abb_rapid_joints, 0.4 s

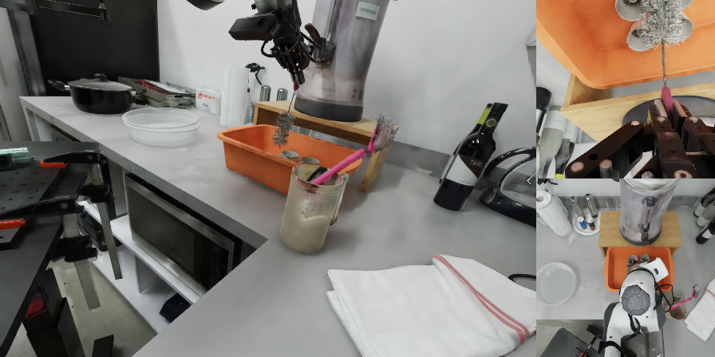R joints -61 26 59 -127 -58 171 31, 662 41 280, 57 13 -81, -22 98 0, 9. Camera 318 -512 299, 43 80 -42, 90 -41 14
MoveAbsJ [-60.7,25.5,58.6,-126.8,-58.1,171.4,30.7], vmax, fine, tool0;
g_MoveTo 9.0;

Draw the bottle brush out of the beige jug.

MoveAbsJ [-59.2,20.1,65.3,-127.4,-55.5,161.0,27.5], vmax, fine, tool0;
g_MoveTo 0.2;
